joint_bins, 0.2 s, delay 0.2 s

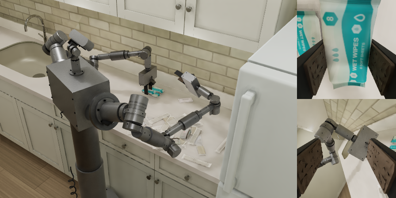R joints 141 -106 -58 -56 80 89 -21, 569 -24 300, 1 100 1, 50 0 -87, 52. L joints 36 89 -63 -73 -48 102 20, 535 236 68, -2 -5 -100, -94 -34 4, 40. Camera -553 -1268 1275, 48 67 -56, 81 -59 0

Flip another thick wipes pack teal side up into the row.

128 128 128 128 128 128 128 167 128 128 128 128 128 128 128 119
